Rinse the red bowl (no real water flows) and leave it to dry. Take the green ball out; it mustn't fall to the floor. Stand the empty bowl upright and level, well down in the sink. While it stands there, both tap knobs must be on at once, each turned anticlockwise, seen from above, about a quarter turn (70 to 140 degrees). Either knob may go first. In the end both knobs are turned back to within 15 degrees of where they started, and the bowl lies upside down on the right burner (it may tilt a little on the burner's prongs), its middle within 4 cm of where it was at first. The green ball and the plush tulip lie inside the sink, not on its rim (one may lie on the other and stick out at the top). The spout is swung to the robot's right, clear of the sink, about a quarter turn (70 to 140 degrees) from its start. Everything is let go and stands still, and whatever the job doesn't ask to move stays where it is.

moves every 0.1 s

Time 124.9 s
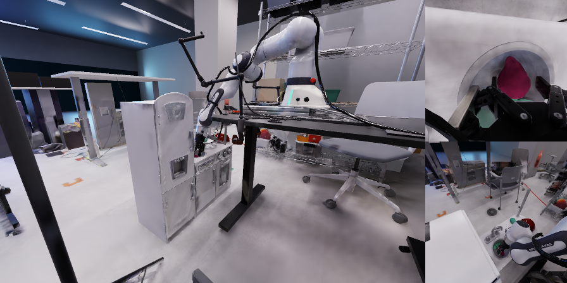C517 R470614528480594472449466421069e554465527

R519420522
R517433513
R521434513
R525437515501499499500
R528447521504500499500e512437516
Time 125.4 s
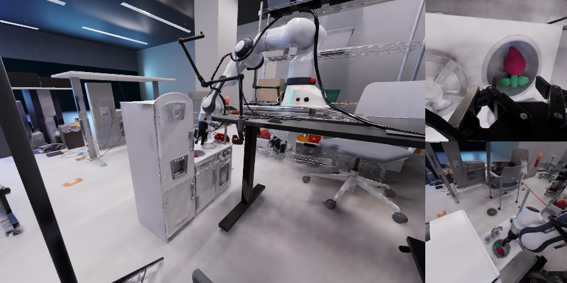C517 R475594539480594472448466422069e558445538

R529457527506500500500e512446512
R528465529507501501500
R518474516505500501500
R516479517505500502505
R515481520505500502505
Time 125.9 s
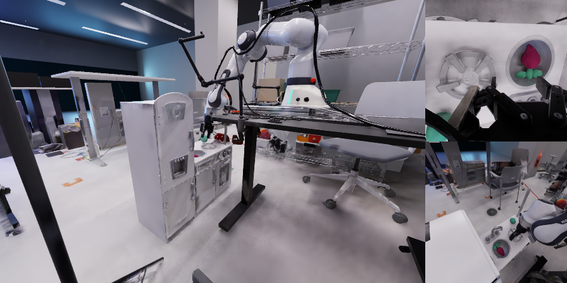C517 R486586552481596480445473421073e562434542

R517481527507500503500
R512482520505499503500
R512482522506499503500
R512482524506499503500
R513481530508499503500
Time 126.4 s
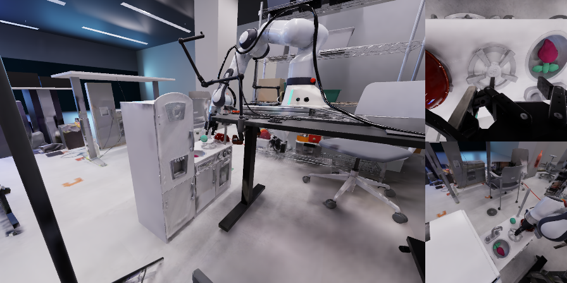C517 R494584564479597488443478421075e566430544

R509483521506498503500
R503485524507498503500
R497488528509499503500
R494490536511499503500
R491491526509499503500
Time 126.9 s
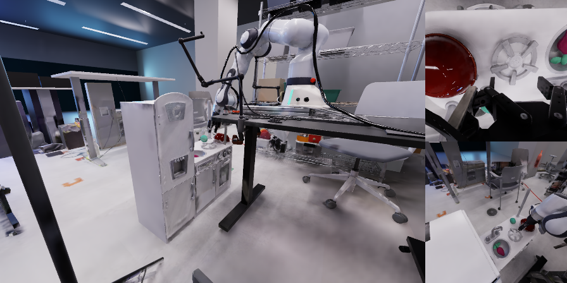C517 R499582577477597497441484421075e568429545

R481496528510499503500
R471500530511499503500
R465504533512500503500
R465506525510501503500
R466509522509501503500
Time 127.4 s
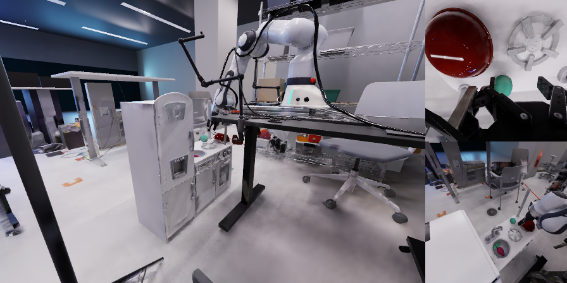C517 R496582589477597509440493420075e564432543

R468510519507501504500
R470509518507501504500
R472508516506502504500
R474507514506502503500
R474505510505501503500
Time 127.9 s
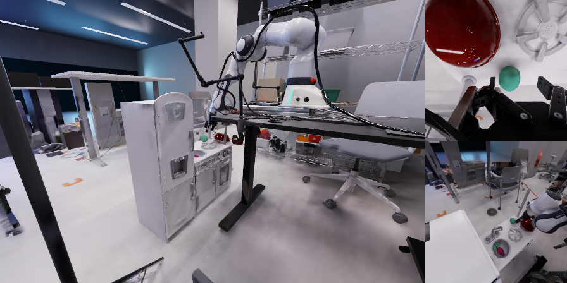C517 R492585596476596516439498421075e561438541

R475504507504501503500
R476504506504501504500
R478504506504501503500
R479504506504501503500
R480503503503500503500
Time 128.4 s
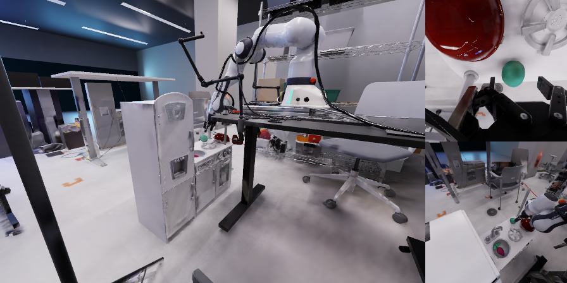C517 R489586600476595519438500421075e559441540

R480502500502500503500
R482501498501500503500
R483501497501500503500
R484501496
R484501496
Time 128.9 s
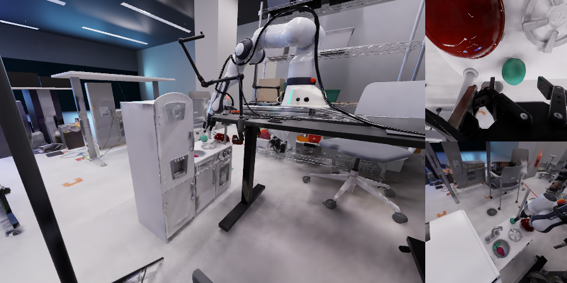C517 R488586600475595520439501421075e558443539

R486501496
R490501497
R494500498
hold
hold
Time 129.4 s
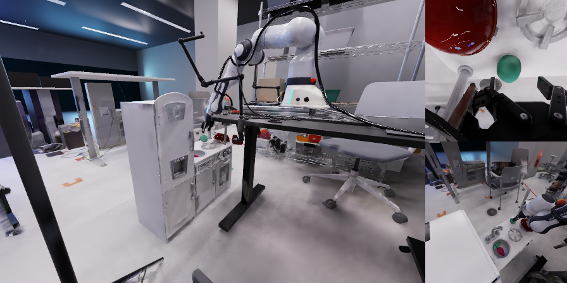C517 R484586600473594521439500421075e557445538

hold
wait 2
R498513503
R495526507
R493538511
R492546513
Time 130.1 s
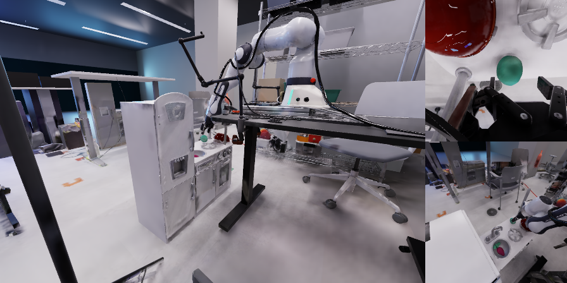C517 R483592601473594521438499422075e558451537

R491543513
R491538513
R493525511501499499460
R495514509501498499460
R496507506501498499460
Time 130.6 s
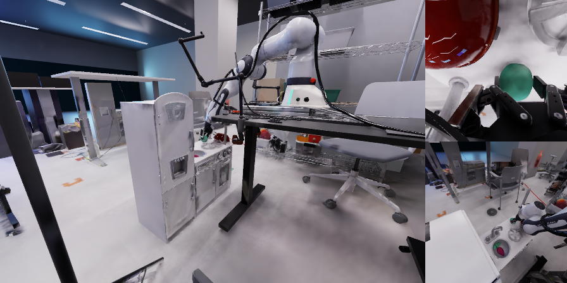C517 R481602603472594522437499423057e561467533

R497503503500498498460
R498502501499497498460
R499502499499497498460
R499501499499498498460
R500502498500499499460
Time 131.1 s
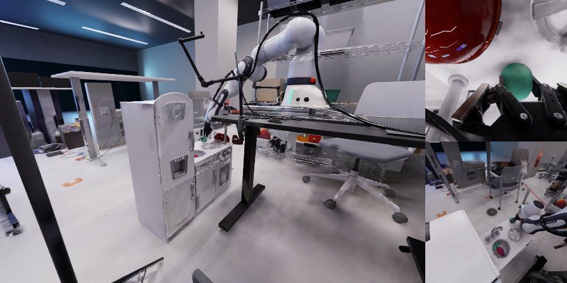C517 R480602604473594521438499422047e561470532

R501501499
R501501498
hold
hold
R502481498
R504462496
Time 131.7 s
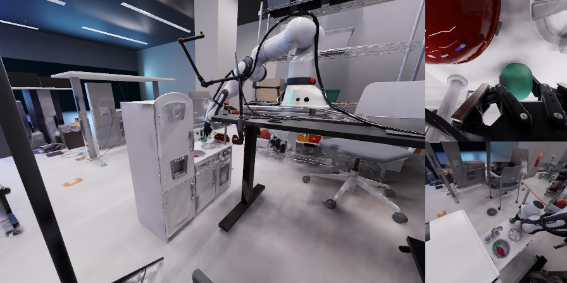C517 R480602604472594521438500421047e561468533

R507445495
R512432494
R516444493498501497490
R519460491498502497490
R519477490498502498490
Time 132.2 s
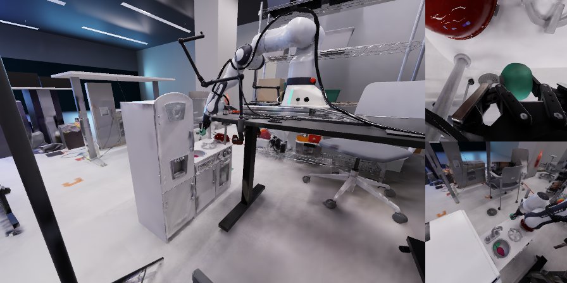C517 R478586605472594521440500420047e558451537

R518488490
R516493493
R513493496
R511494495
R510498492
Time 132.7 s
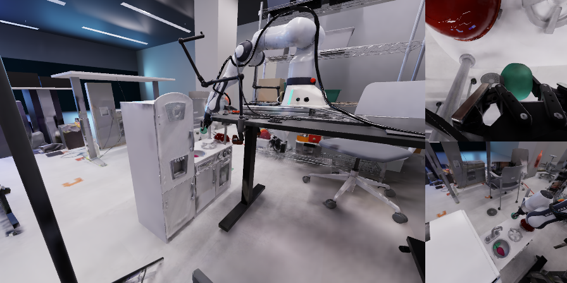C517 R481583605472593522438500422047e558446538

R508503489
R506506489
R503506493
R501505497
R499502501
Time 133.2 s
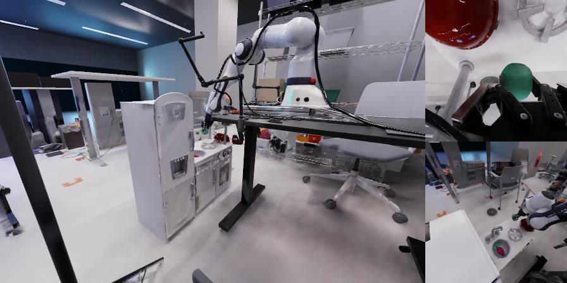C517 R483584602473594520438499421047e558443539

R498501503
R498501503
R498501503
R498501503
R498501503
R498501503
R498501502
R498502501
R499502501
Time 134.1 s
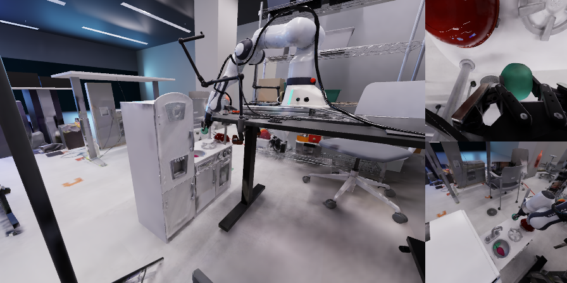C517 R483583602473594521438500421047e558443539

R499503500
R499503500
R500503500
R499502500
hold
hold
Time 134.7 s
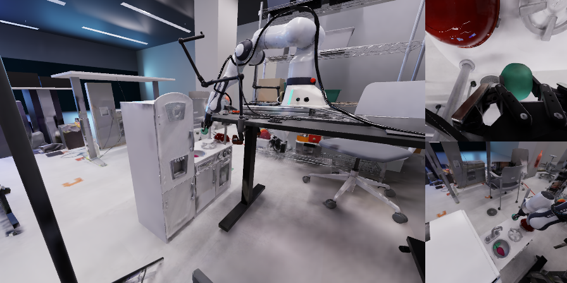C517 R483584603473594521438500421047e558444539

R507499486
R515498473
R522496461
R528493453
R531488450
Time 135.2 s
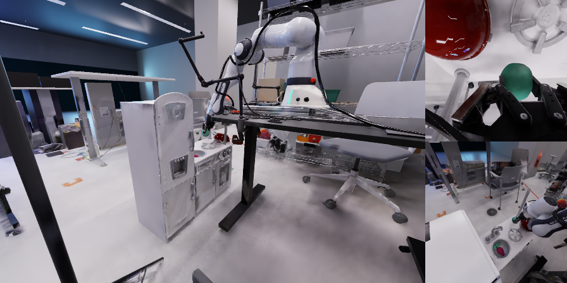C517 R486587594471593521439499421047e556442537

R532484450499501497490
R528482449497504497490
R522482447495507496490
R518483447494509496490
R508485449493512495490
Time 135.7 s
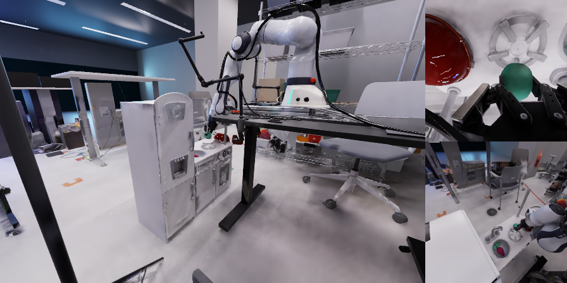C517 R490587576474595518436496424046e551435532

R500487450492515495490
R497489457492515495490
R495492457490515494490
R493494458489516493490
R494494463490515493490
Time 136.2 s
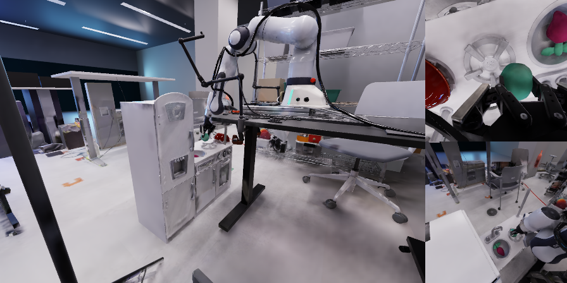C517 R485587560480597512423492436046e544431524

R489495461489516494490
R485496459488517494490
R485496463489515495490
R484502463490514495490
R483509464490514495490
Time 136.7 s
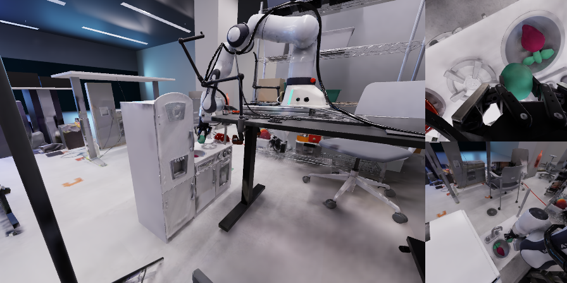C517 R478588547487599503413490451046e540431517

R484512466490514495490
R485525473492511497490
R487535479494508498490
R491536486496506498490
R494538491497505499490
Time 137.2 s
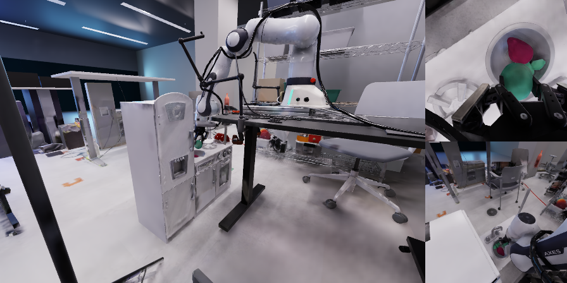C517 R474596539490599497409490460046e537439514

R494534493498503499490
R494529495498503499490
R493524495
R494517496
R496514496
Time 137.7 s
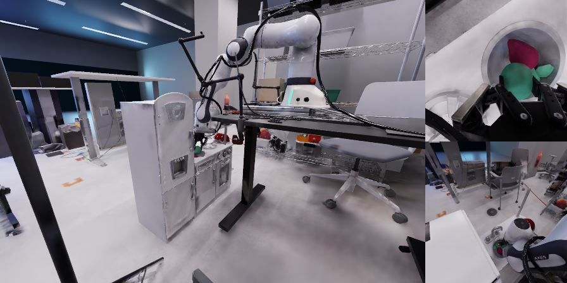C517 R472606538490599497408489461046e538450512

R498512497
R499511497
R499511497
R500511496
R500511496
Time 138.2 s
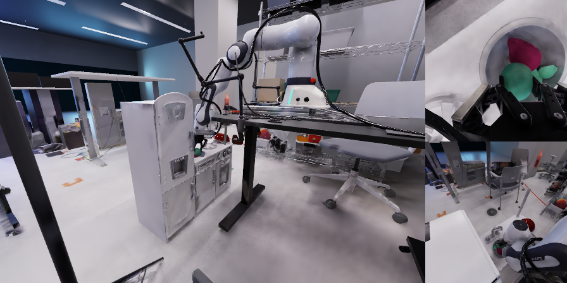C517 R471609538490599497408489462046e539454512

R501508496
R501506496
R501503495
R501502495
R501501495
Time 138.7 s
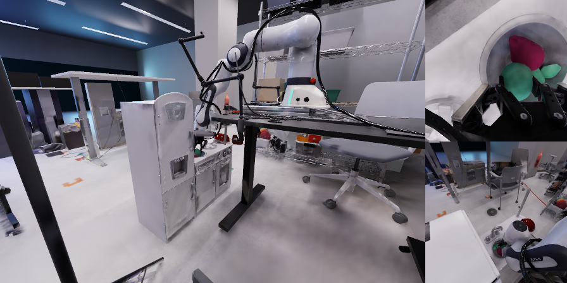C517 R471611538489599497408489462046e539456511

R502501495
R502500496
R502500497
R502500498
hold
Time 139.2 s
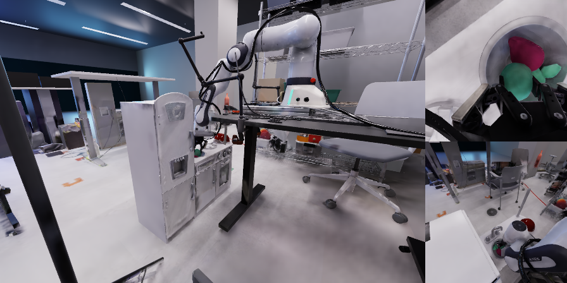C517 R471611537490599496408489463046e539456511

hold
hold
hold
R501500500500499500518
R501500500500499500518
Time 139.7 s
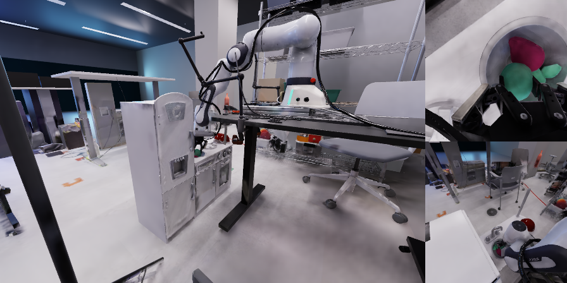C517 R471611537491599496408490463049e539456511

R501500500500499500518
R500499500500500500512
hold
R500499502
R500499502
R500499502
R500499502
R500499502
R500499502
hold
R502477502
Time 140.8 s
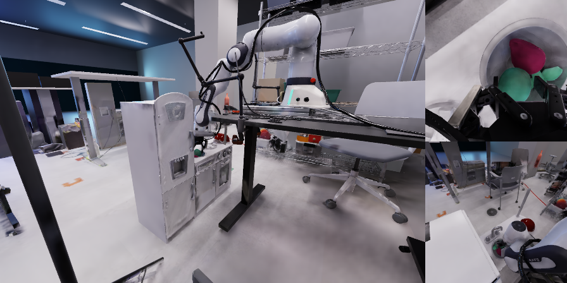C517 R472611537491600496408490463065e538455511

R504455503
R508435505500498500500
R512422505500496499500
R519418509501490498500
R526418512501484497500
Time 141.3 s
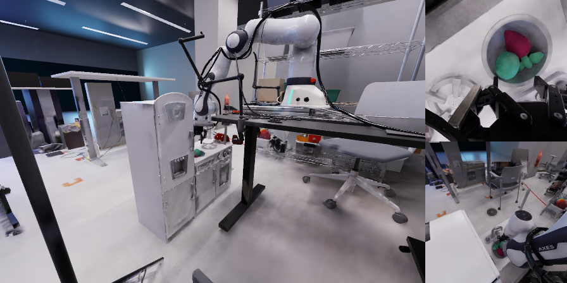C517 R470592542490599497409490460065e538437514

R532424516502479496508
R535429518502476494508
R535433519501474493510
R533434519501473493500
R531435519502472494507
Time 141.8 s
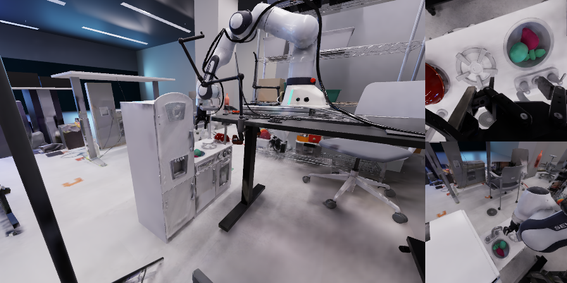C517 R478568552496600499423496436077e543414518

R529435519502472494500
R523453510501480495500
R516470502500487497500
R510486495500492498500
R507495492499495499500
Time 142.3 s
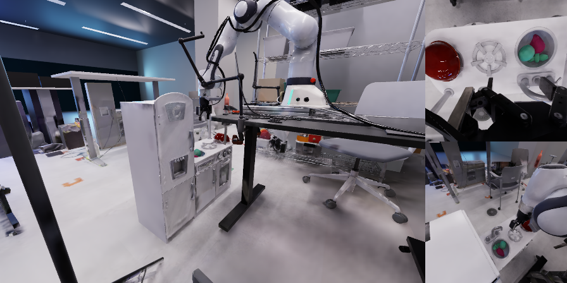C517 R484554557499600500436500424081e549402519

R505498493499496499500
R502497495500496499500
R500496496500497500500
R499495497
R500496498
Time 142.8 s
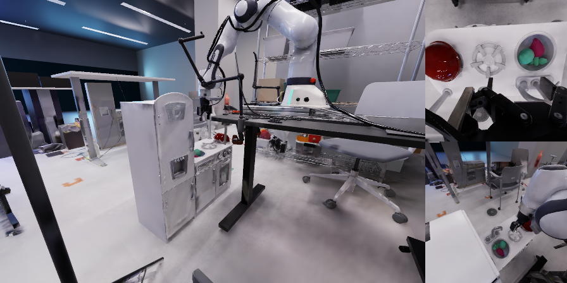C517 R485554556500600500438500421081e549401518

R500497500
hold
hold
hold
hold
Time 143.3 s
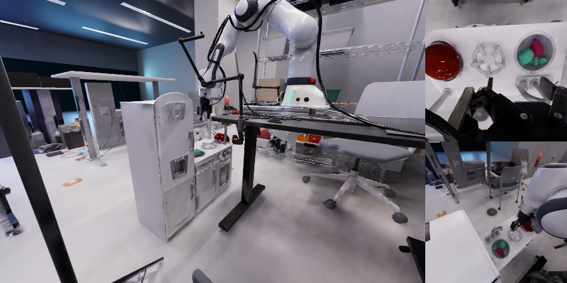C517 R485553556500600500438500421081e550401519

hold
hold
hold
hold
hold
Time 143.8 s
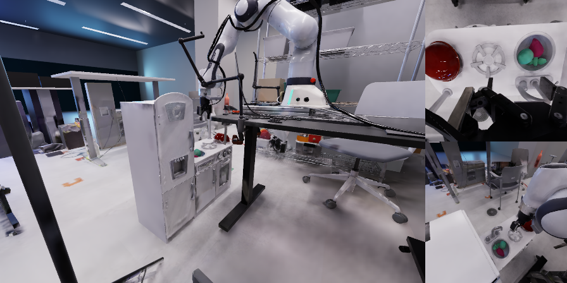C517 R485553556500600500438500421081e550401519

hold
hold
hold
hold
hold
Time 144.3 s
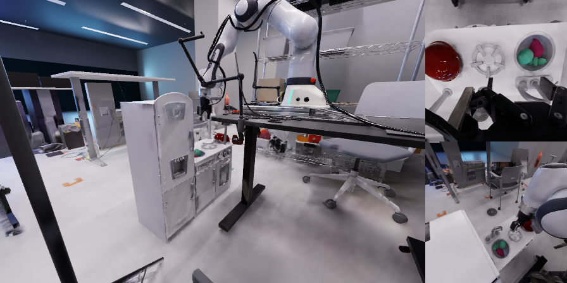C517 R485553556500600500438500421081e550401519

done
